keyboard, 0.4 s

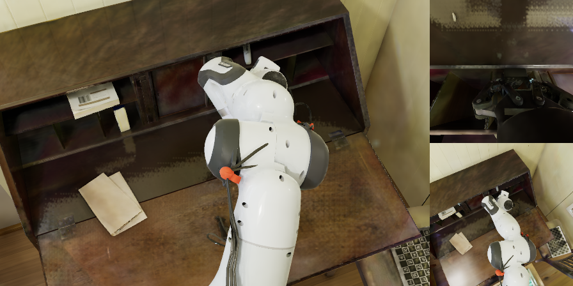R 57 1171 976, -22 78 59, -94 -1 -33, 58. Camera 1198, -1 83 56, 100 1 0

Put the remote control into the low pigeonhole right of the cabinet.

> x40
